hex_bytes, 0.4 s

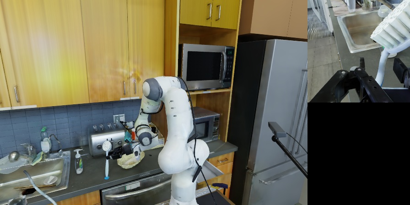R -299 593 994, -95 29 -14, -13 8 99, 51. Camera 899, 0 23 97, 100 0 0

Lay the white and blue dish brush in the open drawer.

7FF80381480F7EB81084F
